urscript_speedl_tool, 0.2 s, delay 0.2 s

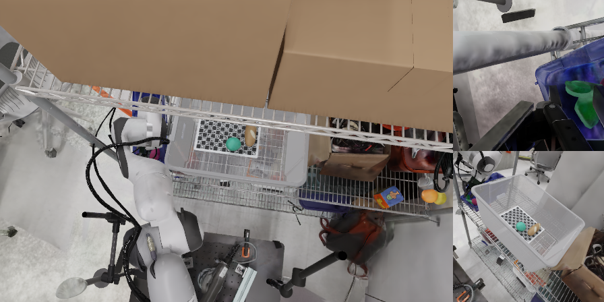R -362 1243 331, -27 88 -40, 29 47 83, 35. Camera 1328, 0 96 29, 100 0 0

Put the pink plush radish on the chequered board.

speedl(in_tool([-0.002, -0.001, 0.030, 0.00, 0.00, 0.00]), a=5)
rq_move(150)
